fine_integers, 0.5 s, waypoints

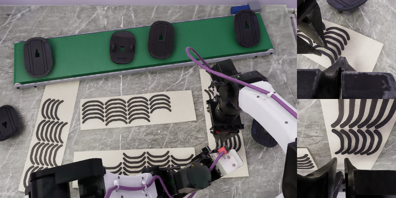R 242 -221 46, -3 -1 -100, 9 -100 0, 14. L 183 -219 54, 53 -79 -31, -84 -54 -7, 0. Camera 2 -5 863, 39 -1 -92, 3 -100 2
24208,-22059,4628,31328,1365,-494,1447,18272,-21944,5360,18961,-11011,14369,0

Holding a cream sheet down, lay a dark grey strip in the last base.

25217,-21682,2480,31427,1277,217,1403,19301,-21121,2195,19345,-11433,14049,0
